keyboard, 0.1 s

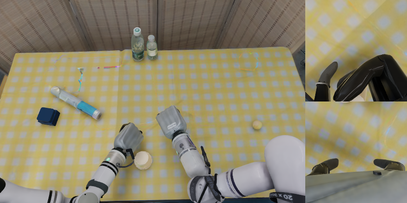R 60 745 219, 0 100 0, -53 0 85, 64, tips -16 88 131, -25 141 137, -30 87 92, -42 91 72, -59 88 68. L -108 786 177, -18 98 7, 65 7 76, 67, tips 9 81 131, 24 138 140, 32 81 94, 39 80 74, 53 87 60. Camera 872, -1 92 40, 100 1 0

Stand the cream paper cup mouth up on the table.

R> z6 L> d3 s3 l1 z6
